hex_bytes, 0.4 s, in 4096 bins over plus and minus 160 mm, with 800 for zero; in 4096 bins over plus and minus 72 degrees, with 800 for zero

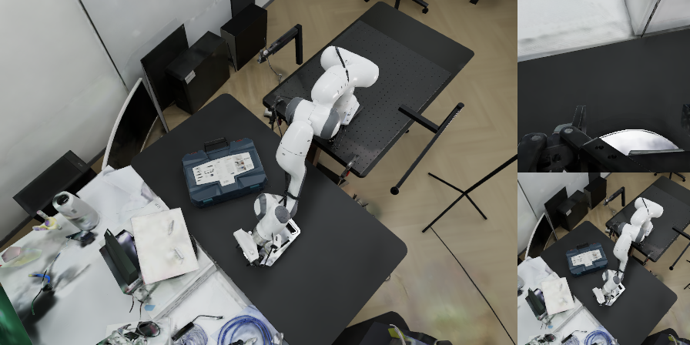R -71 1469 332, -47 84 -28, -53 -1 85, 84. Camera 1520, 0 89 45, 100 0 0

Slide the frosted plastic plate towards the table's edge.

7F780980A8037F7801000
